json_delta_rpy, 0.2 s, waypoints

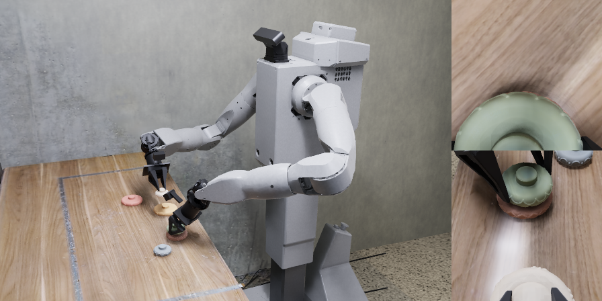R 570 0 121, 1 81 -58, 100 -1 0, 21. L 567 166 35, 35 -46 -81, -78 -62 1, 66. Base. Camera 1016 1689 903, -36 -87 -34, -92 39 0

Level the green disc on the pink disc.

{"right": {"position": {"x": 0.0, "y": 0.0, "z": -0.3}, "grip": 0.18}, "left": {"position": {"x": 1.6, "y": -0.6, "z": 0.0}, "rotation": {"roll": 0.2, "pitch": -0.4, "yaw": 0.2}, "grip": 0.93}, "base": {"forward": -0.3, "left": 0.2, "turn_left": 0.0}}
